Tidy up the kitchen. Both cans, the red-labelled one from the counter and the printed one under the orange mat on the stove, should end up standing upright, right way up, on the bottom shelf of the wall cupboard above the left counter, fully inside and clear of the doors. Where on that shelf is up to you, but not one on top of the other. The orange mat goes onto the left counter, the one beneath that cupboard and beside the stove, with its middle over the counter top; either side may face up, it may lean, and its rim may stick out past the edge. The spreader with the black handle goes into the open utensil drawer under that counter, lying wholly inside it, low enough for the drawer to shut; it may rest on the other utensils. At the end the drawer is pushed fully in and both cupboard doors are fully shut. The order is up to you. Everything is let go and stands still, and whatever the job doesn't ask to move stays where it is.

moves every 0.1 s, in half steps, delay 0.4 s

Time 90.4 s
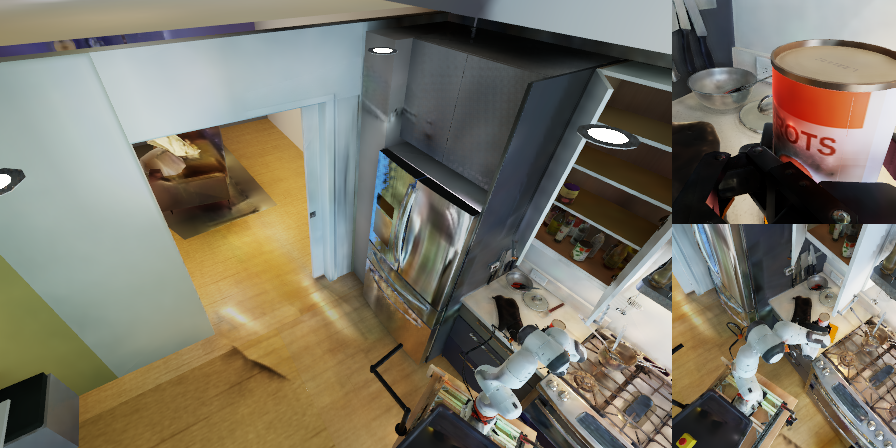C541 R830946522547519586588499453075e729847433

R453352606505486504490
R460348605503486503490
R464346605503486503490
R480342598503490503490
R493338593503492503490
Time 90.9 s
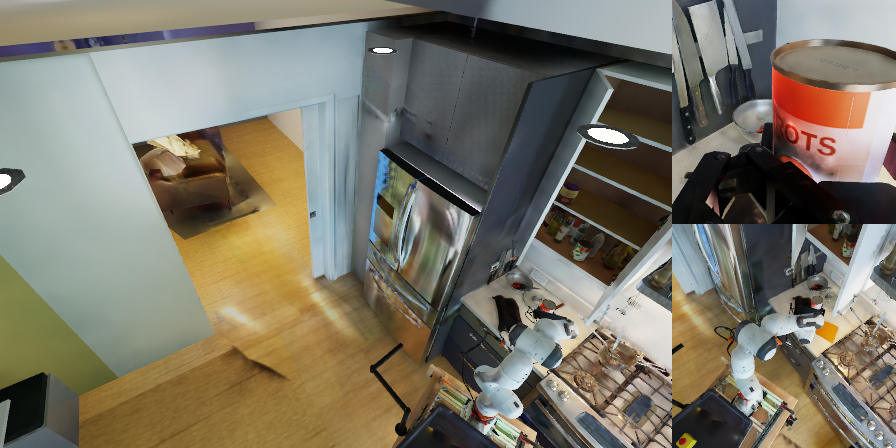C541 R819928542539518590592499461075e720843434

R516336582503498503490
R536338571504504506490
R562344558504512506490
R581348549504516506490
R600358536506520505490
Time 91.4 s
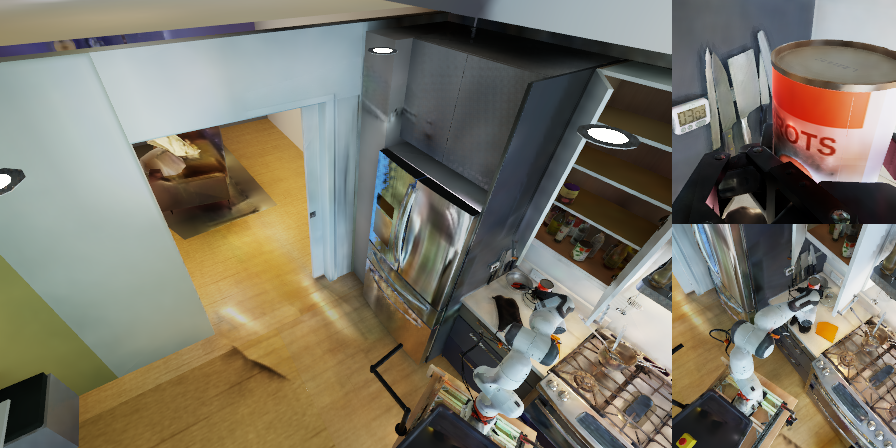C541 R814900562529519594596498471075e717843435

R611362526506524505490
R611376517508524506490
R606384512509524504490
R591400512509522504490
R576412512509520504490
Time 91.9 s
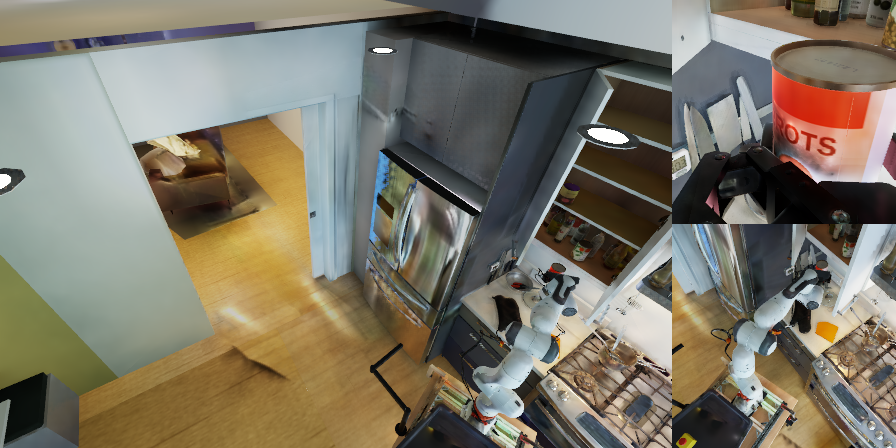C541 R826874569535520592594497465075e720845439

R555428514509514504490
R537438514510510502490
R520452513510508502490
R510460513508506501490
R501466512507504503490
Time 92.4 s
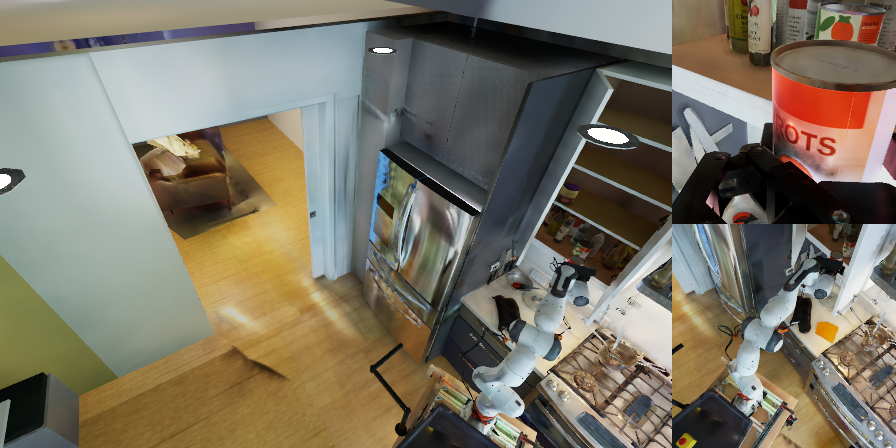C541 R845859568546521586588498453075e727849444

R497470512507502503490
R496470509507502503490
R494470508508502501490
R495474506506502501490
R496484505
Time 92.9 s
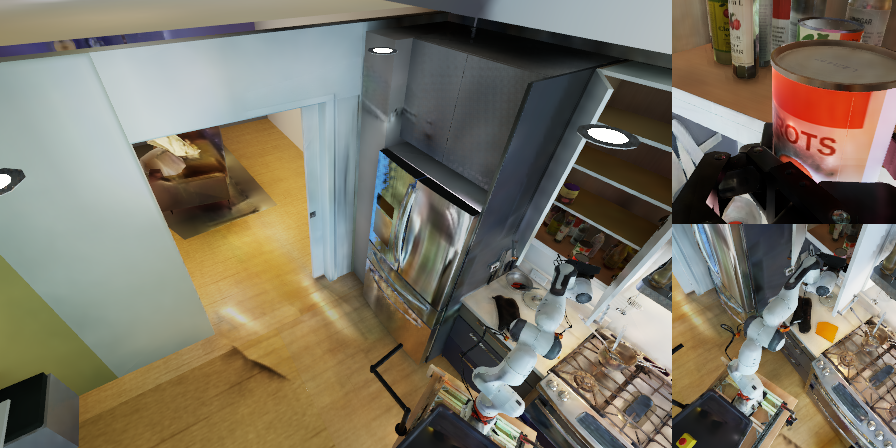C541 R849856569549520585587498451075e730852447

R499494502
hold
R503502497
hold
hold
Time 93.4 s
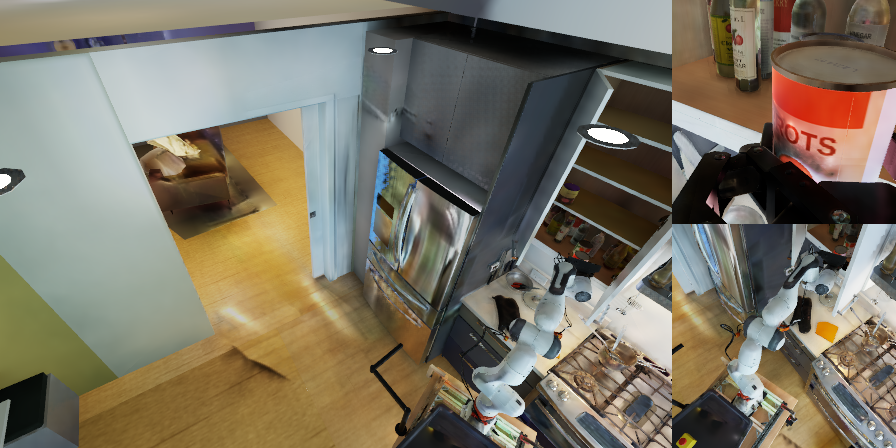C541 R848852570549518585587500450075e730852447

hold
hold
R513500501500504500490
R528502501500506500490
R554504502500512500490
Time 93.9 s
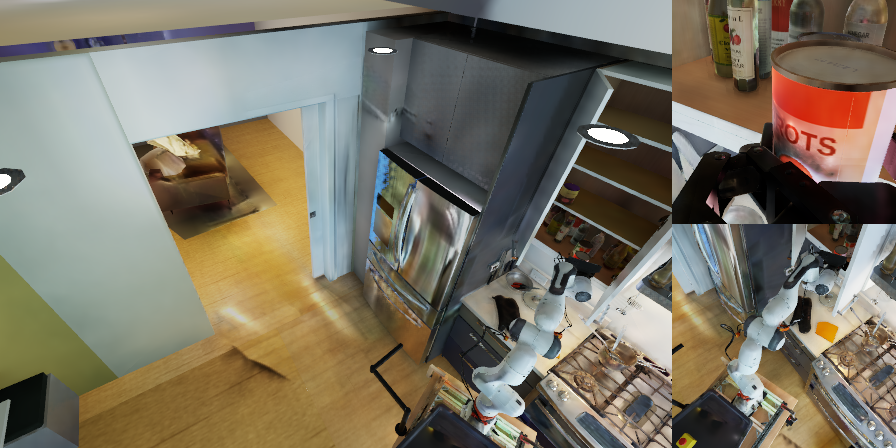C541 R849852570550518585586501449075e730852448

R575506505498516499490
R589508507498520499490
R595508512498522499490
R596508515499520497490
R595506518500520496490
R587506521500516496490
R579508524500514496490
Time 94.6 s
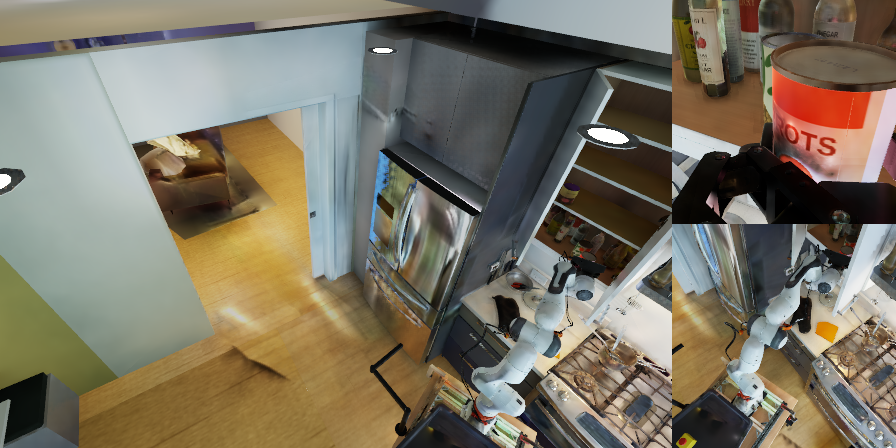C541 R859853569557518580582502442075e734857452

R563512530500508496490
R553516533499504497490
R541518527
R533520519
R525518509
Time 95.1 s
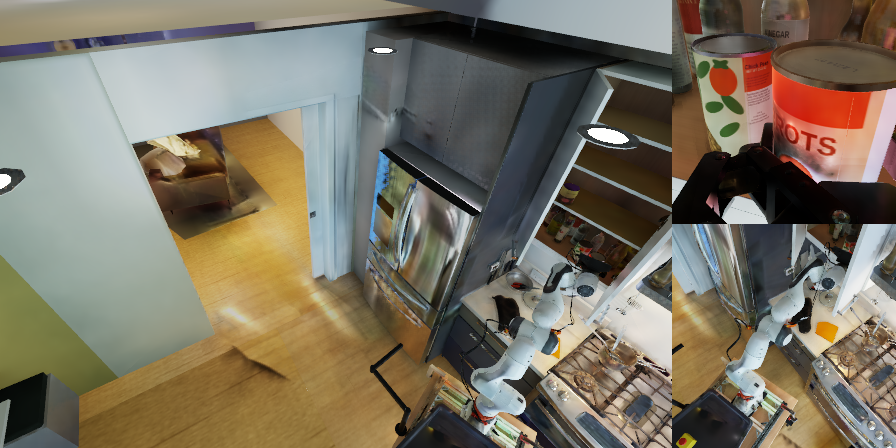C541 R874855571566518573574502433075e742871462

R522518501
R519512491
R520506485
R519506482
R519508482
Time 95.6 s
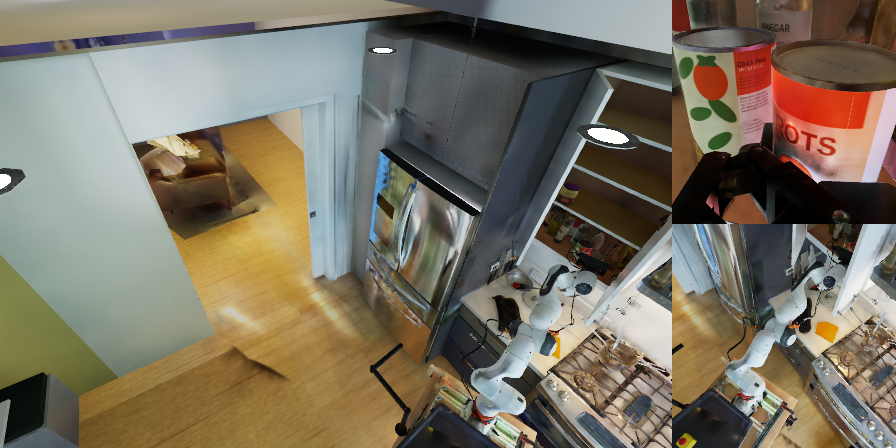C541 R878858577567517573573502432075e749885468

R519508482
R519510482495502502490
R516508483
R512506488
R504506495
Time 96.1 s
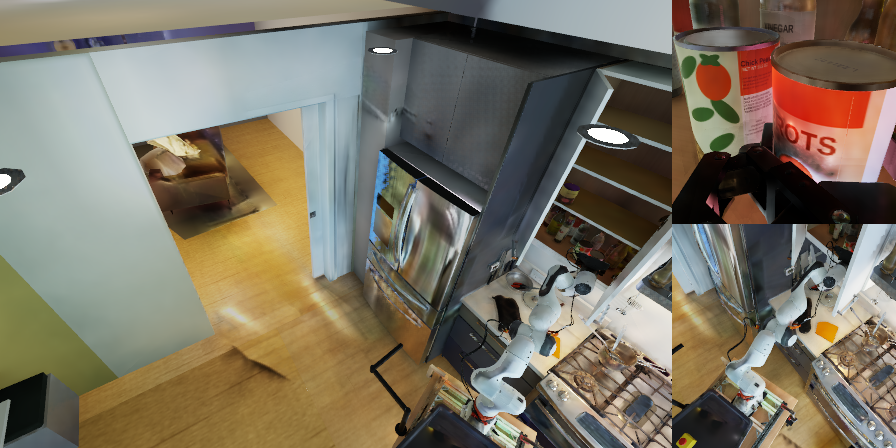C541 R878858577567516573574502432075e750888468

R499506502
R498504504
R498504504
R498504504
R498504504
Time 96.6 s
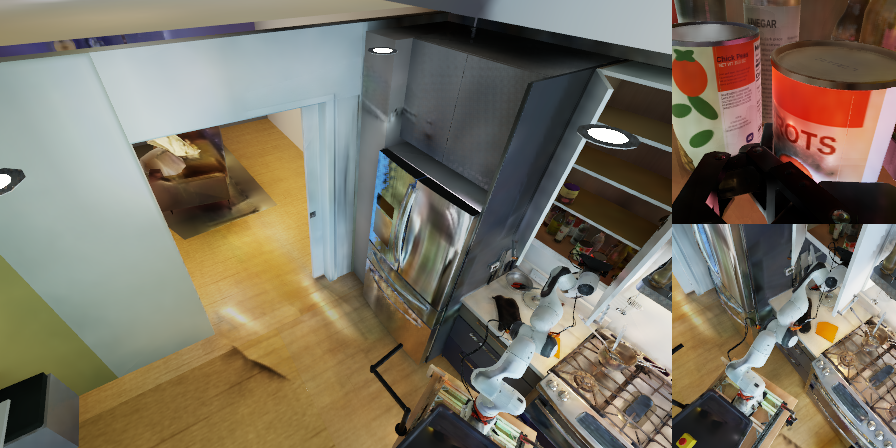C541 R881859575567517572573501432075e751888467

R498504504
R499504502
R499504502
R499504502
R499504502
R499504502
R499504502
R500504500
R500504500
R500504500
R500504500
R500504500500500500514
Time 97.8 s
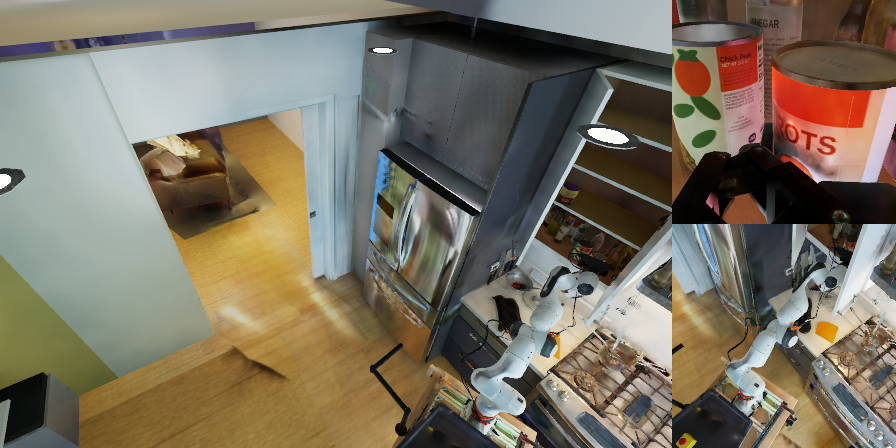C541 R880859575567518572573501432075e751888467

R500504500500500500511
R500504500500500500511
R500504500500500500506
hold
R504500495
R502500495
R502498495
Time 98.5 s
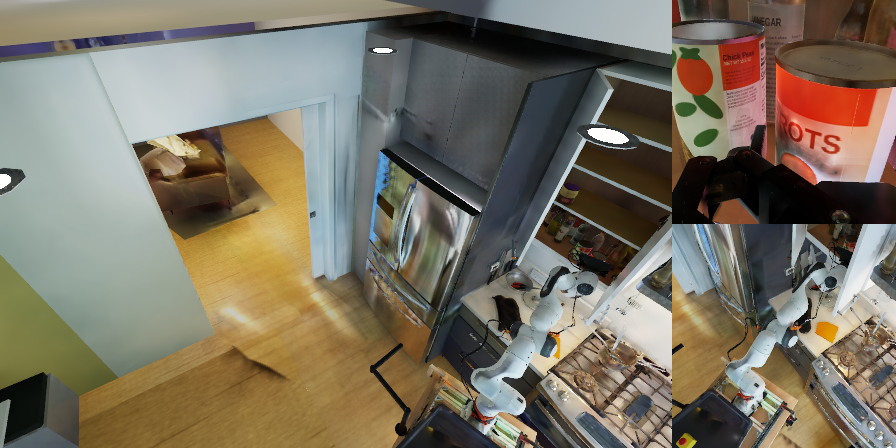C541 R880859575567518572573501432087e751888467

R502498496
R502496496
R502496496
R490496487
R478496475
R460498467
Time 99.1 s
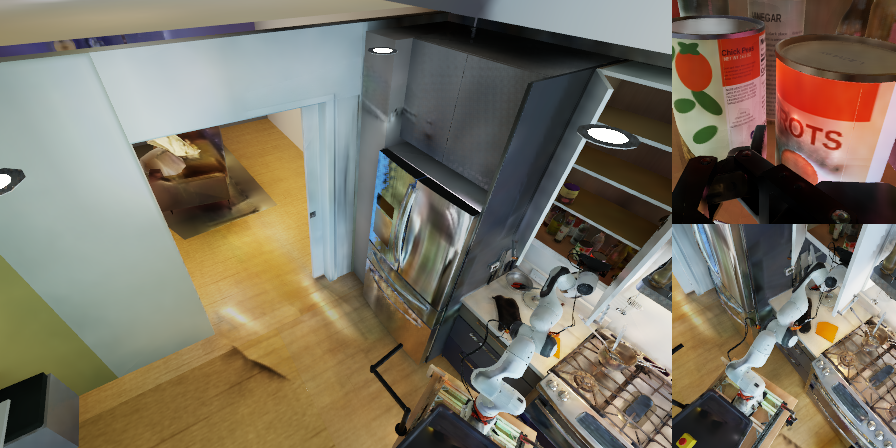C541 R880860576567518572573500432086e751888467

R443498461498498505500
R423498466491494509500
R408498470488490512500
R400498475485486513500
R393502479485484515500
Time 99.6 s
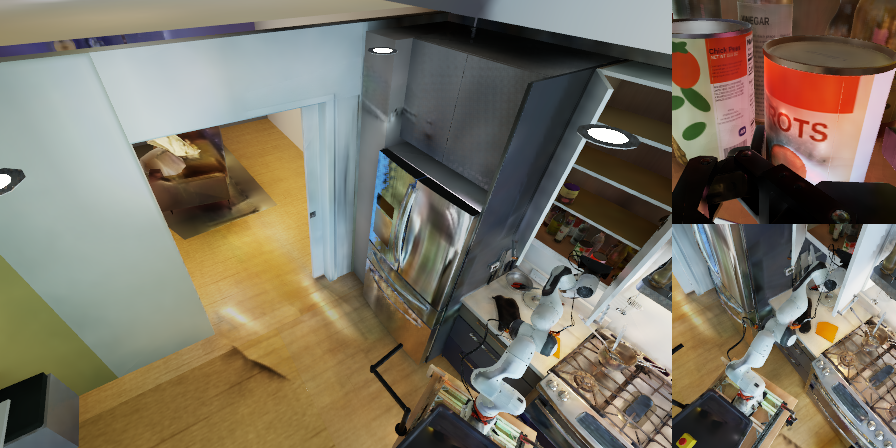C541 R881859573568515571572500431086e749883467

R394504481484484517500
R397508480484482517500
R415508480485486515500
R433510479486488511500
R458512481488492508500
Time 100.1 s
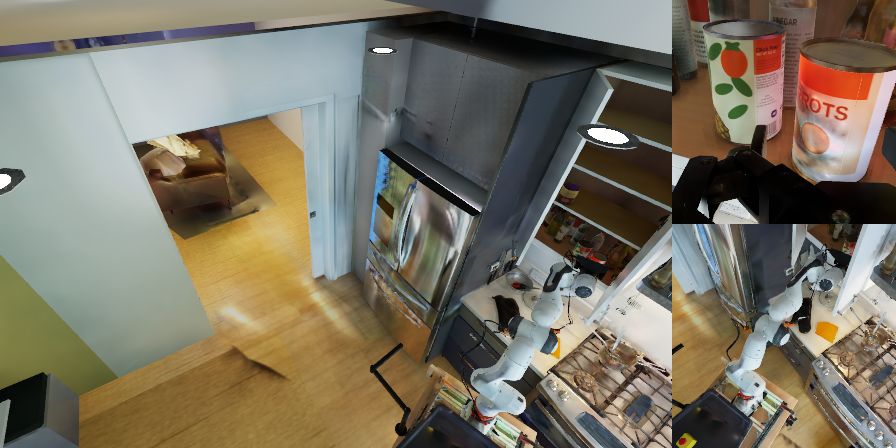C541 R867856569564521574576500434086e737864459

R476512485490494507500
R487512490493496506500
R492510494494498504500
R493506497494498504500
R495502498495498502500
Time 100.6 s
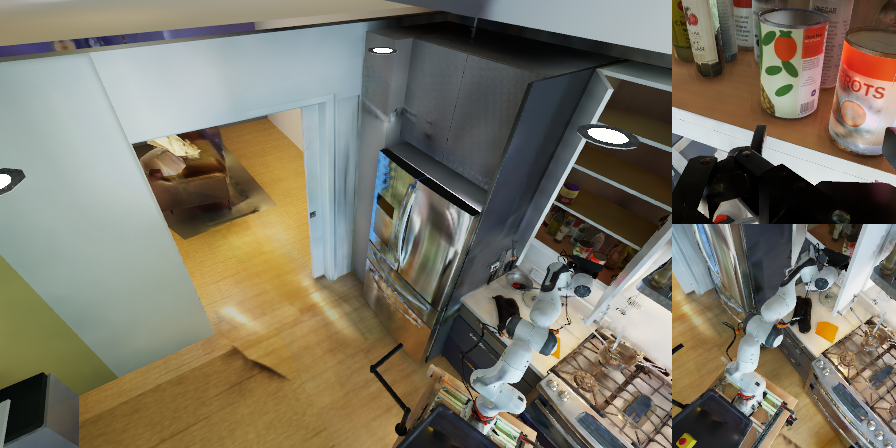C541 R855856567558528577580501440086e728854452

R495498498
R496498498
hold
hold
hold
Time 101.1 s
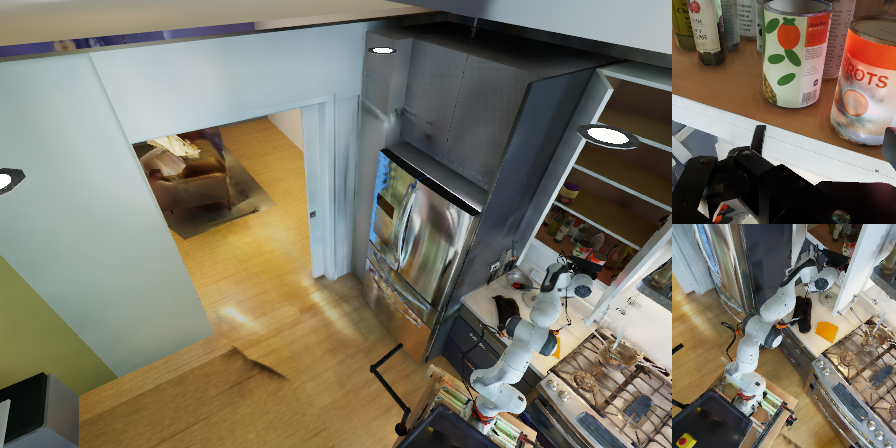C541 R854857566557530577580500441086e727853451

hold
hold
hold
hold
R486496496496498498460
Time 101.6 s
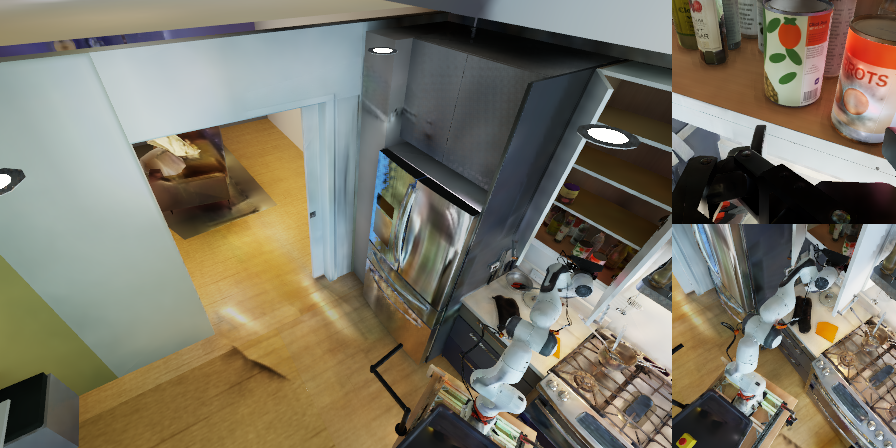C541 R854857566556531577581501441086e727853451

R473492492493496497460
R439486479486490496460
R411480469481486494460
R384478446475480491460
R363480428470476489460
R359488404469472486460
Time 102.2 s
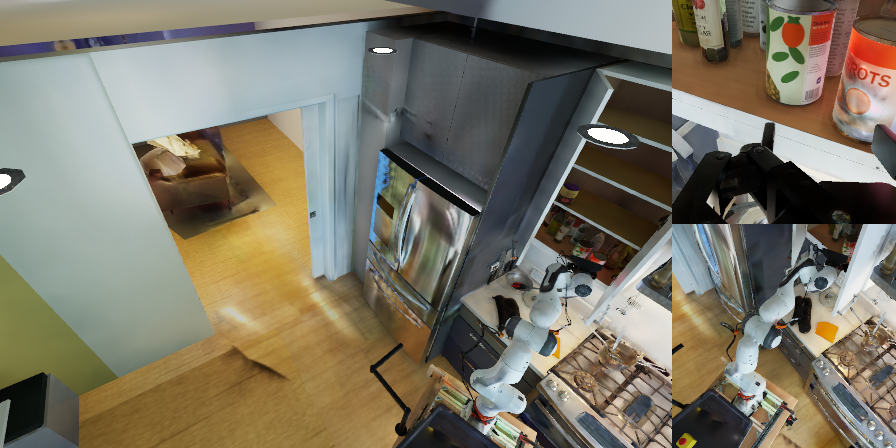C541 R852857566556532576581498442070e725851449

R359496389471470482464
R370506374472468479473
R379514365473466477482
R387520360475464473492
R393520356477464472500
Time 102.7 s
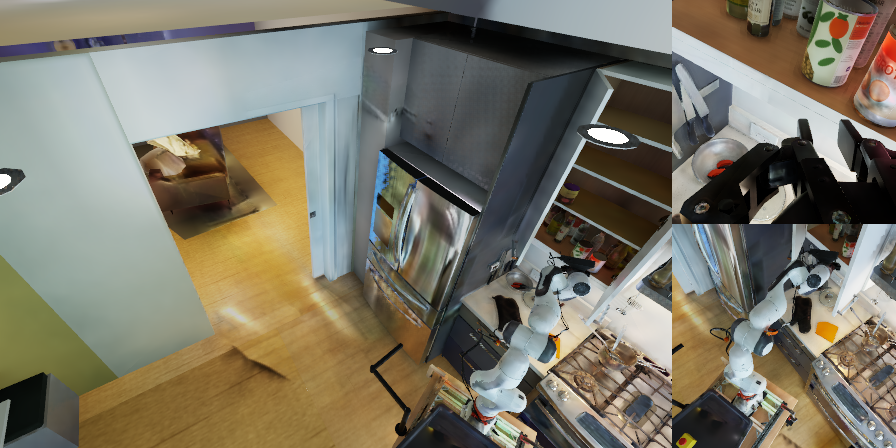C541 R836852559550540577586485451027e716843438

R404518352478464471500
R411516351481466470500
R428512347484466467500
R440510344485466465500
R465508342489468465500
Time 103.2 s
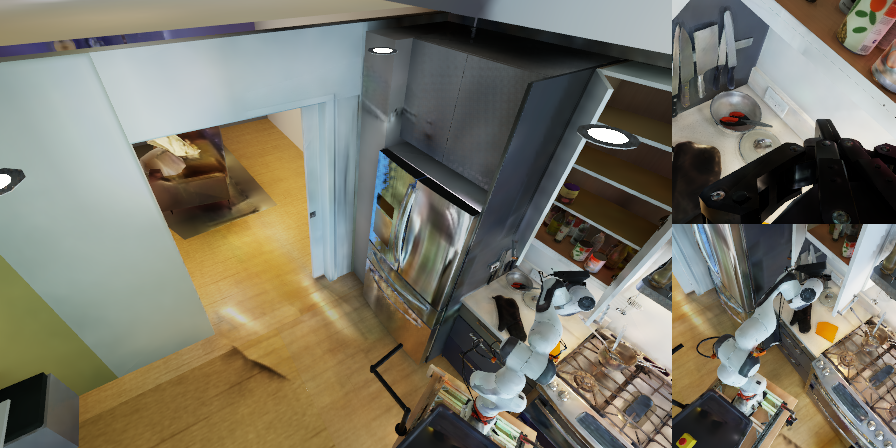C541 R815854533539548579591466475000e699838411

R486506340492470464500e454544392
R515504344497474463500e475542404
R534502351501476463500
R550496373505476465500
R561492392506476463500
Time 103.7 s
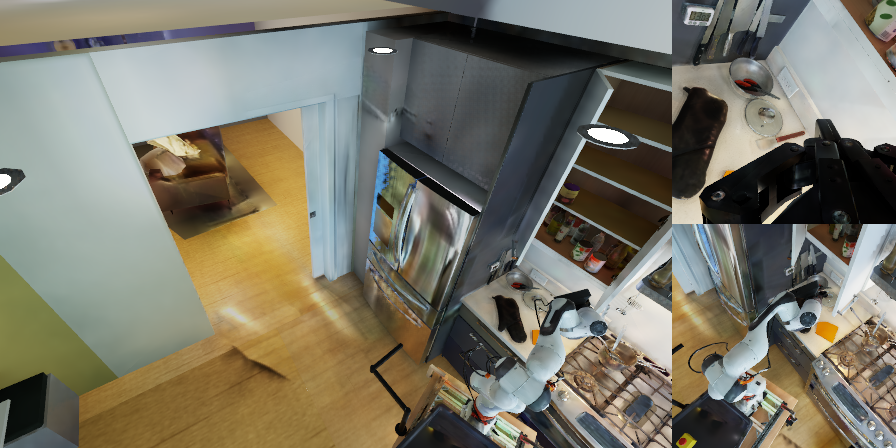C541 R805858504532550581587450497000e687843390

R574486423504478462500
R582480449501478463500
R595470483499478462500
R605464505496478461500
R618462535493478457500
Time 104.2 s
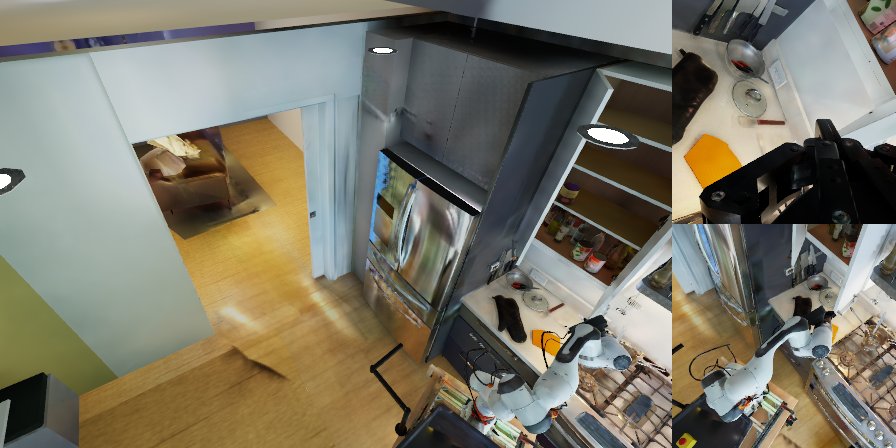C541 R811862478529544585578437506000e685849375

R627460554491478457500
R620458565490480458500
R610454567491482461500e598466599
R579450564493488466500e565468590
R554446557495492472500
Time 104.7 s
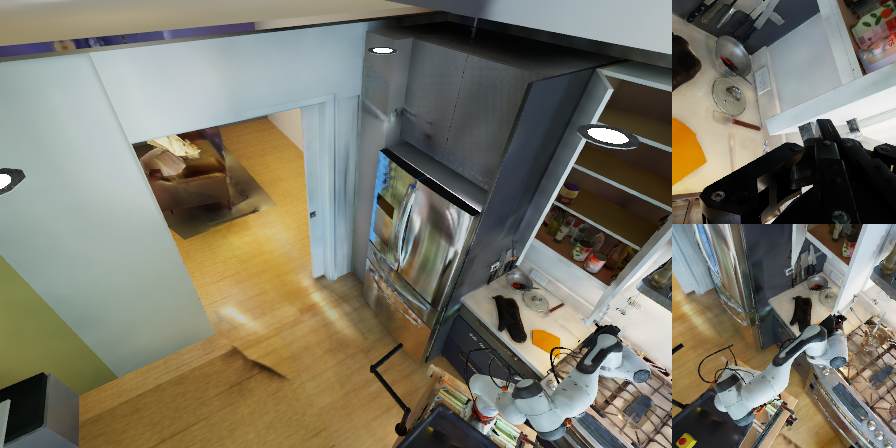C541 R826864473523538590562423516000e700851372

R521446555497498477500
R500450555498500479500
R480452564501506483500
R465456574502508486500
R453462591501512487500
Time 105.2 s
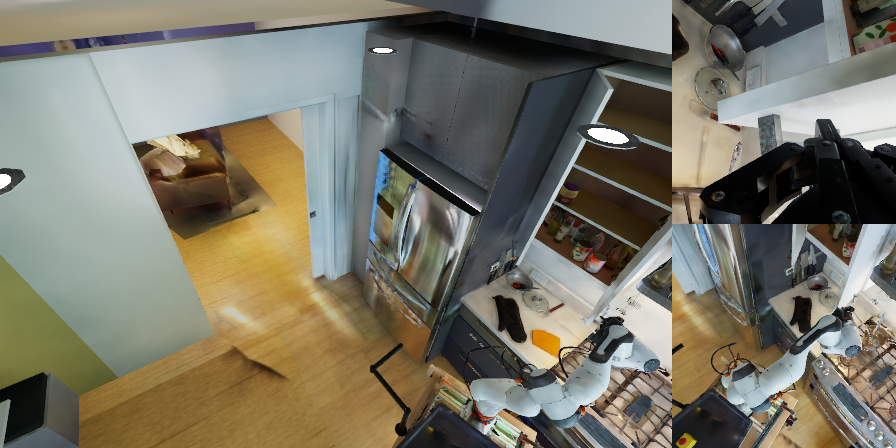C541 R837865485518538590549417526000e715848380

R447470603502516490500
R454472613501518492500
R459476617503518493500
R470478620503518493500
R480480623503520493500
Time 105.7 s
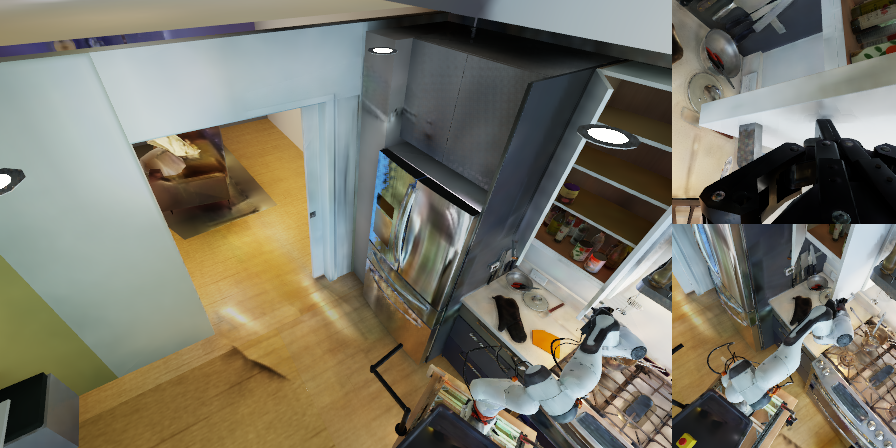C541 R830862497520539590545415527000e713846384

R492480626501520494500
R500480632501520494500
R513478637501518494500
R524472642503518493500
R539468644503520493500
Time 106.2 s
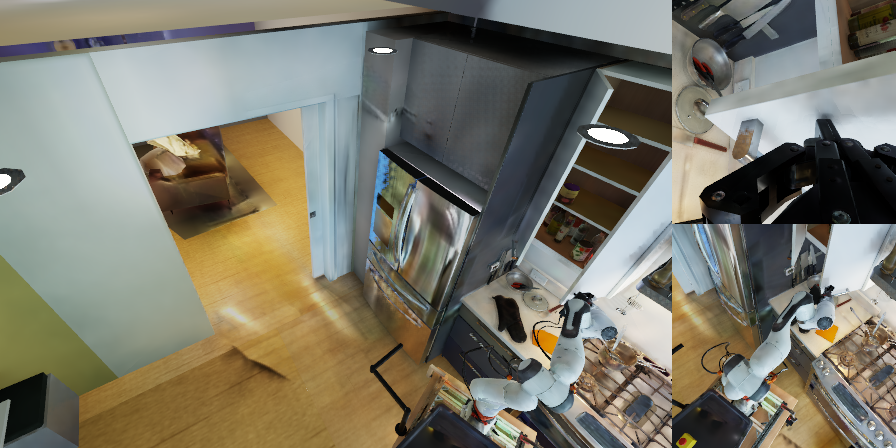C541 R820861518527539588546414523000e710843392

R549468646502520490500
R562468646502520490500
R571468646500520489500
R580466641500520489500
R582468640499518488500
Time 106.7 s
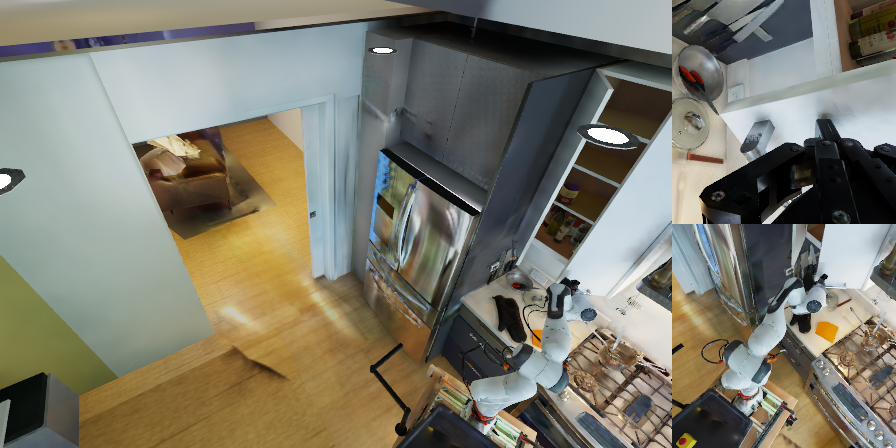C541 R817863538532539586549415521000e711840406

R582468631500516489500
R581472622500514489500
R582476611500512489500e540578647
R581478604500510489500e551584630
R573480592501508492500
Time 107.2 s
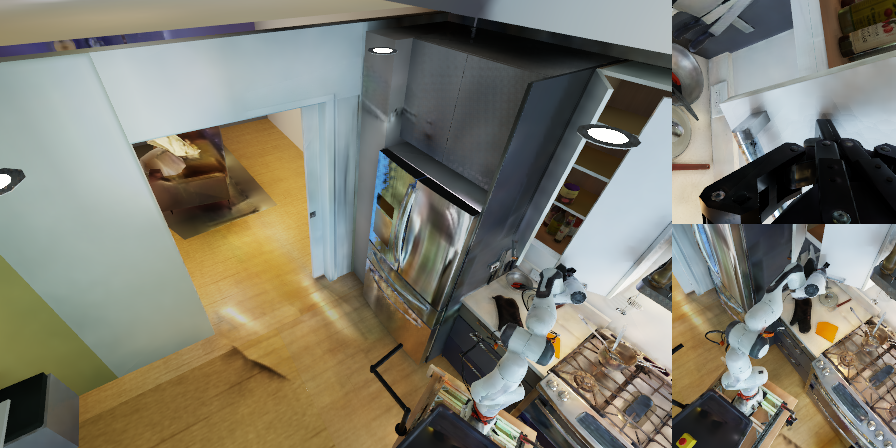C541 R826862561540540583551415516000e711842436

R564484581503506493500
R552484569503506493500
R542486563503504493500
R534486557505502494500
R529488552504500495500
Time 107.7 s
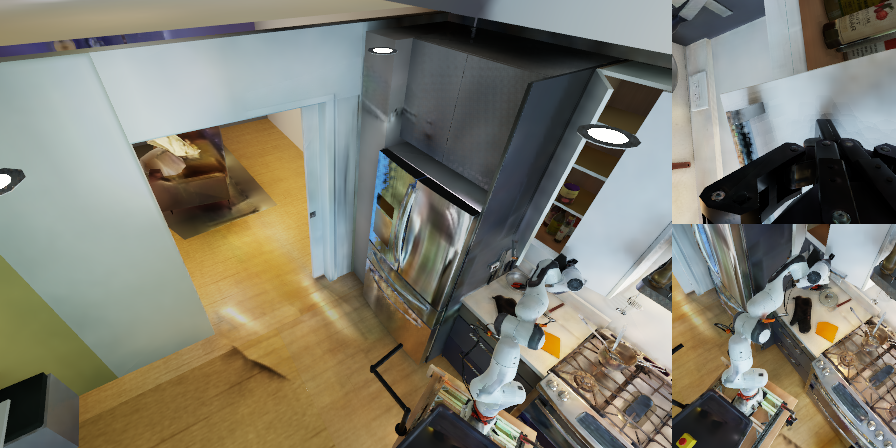C541 R837861574547540579550415513000e715852457

R523488547504500495500
R518488543504498495500
R515488540504498495500
R514490537502496495500
R513492534502496495500
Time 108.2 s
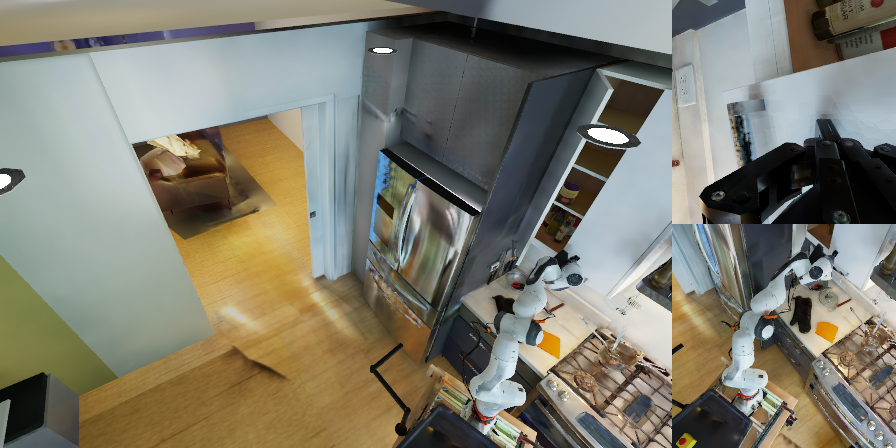C541 R844860580550540577550414511000e720858465

R513492534504496495500
R513492534504496495500
R513492534504496495500
R512492532504496495500
R508494530504496495500
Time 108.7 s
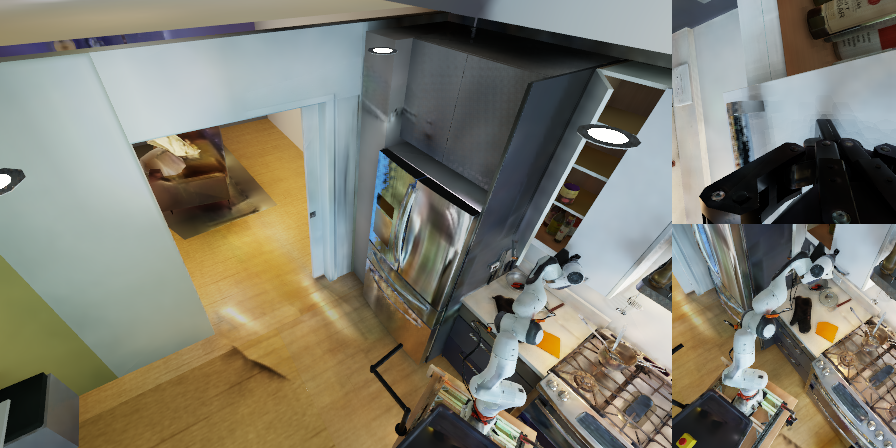C541 R846860582551540576550414511000e722861467

R505494528505496498500
R502494529505496498500
R502494529505496498500
R502494529504496495500
R501494527504496495500
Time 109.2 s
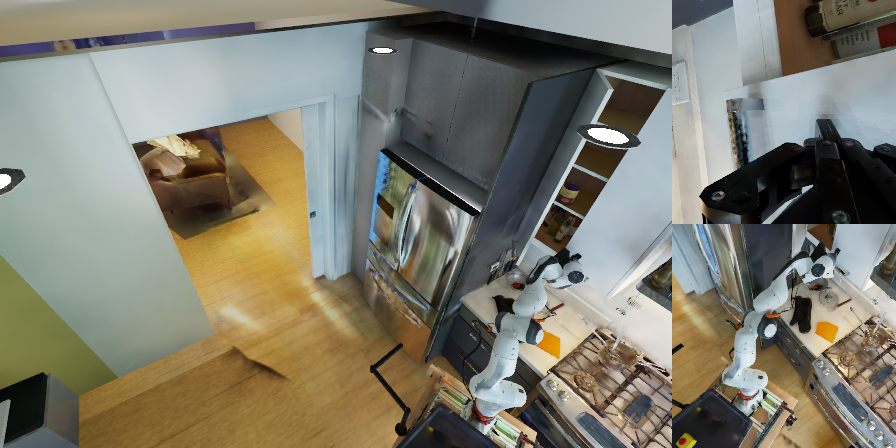C541 R848860582551540576550414511000e724863468

R499492522502496495500
R499490517502496495500
R499490517502496495500
R486488511500494496500
R472486503498492495500
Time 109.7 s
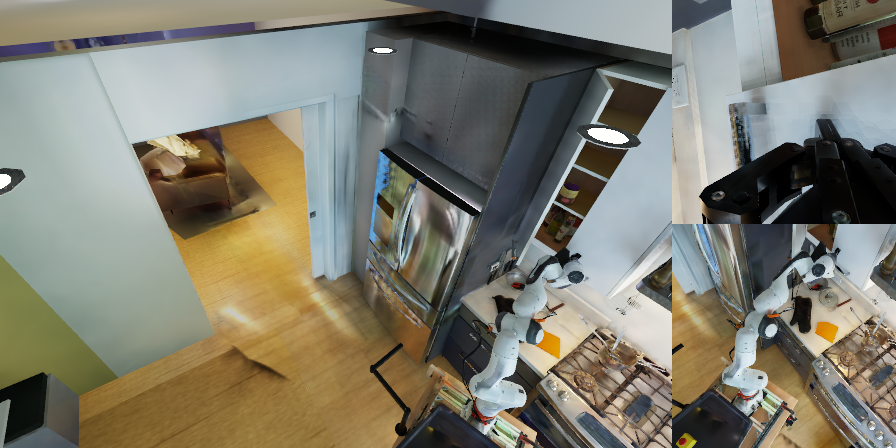C541 R848860584551539577550414511000e724864468

R438482486491486496500
R406476469485480495500
R366472451478474495500
R337472438474470495500
R316480442472468494500
R304492448472468494500
R304504463472470494500
R307510475475472491500
